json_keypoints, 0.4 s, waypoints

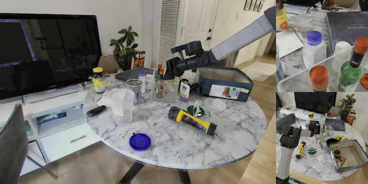R 616 13 143, 90 13 -43, 15 -99 2, 55. Camera 161 615 433, 68 -57 -46, -64 -76 0
{"arm": {"points": [508.6, -2.7, 193.8, 610.6, 49.5, 142.1, 621.6, -24.2, 143.3]}}

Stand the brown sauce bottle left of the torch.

{"arm": {"points": [547.0, 3.7, 191.2, 651.5, 57.1, 145.6, 662.4, -18.3, 145.9]}}
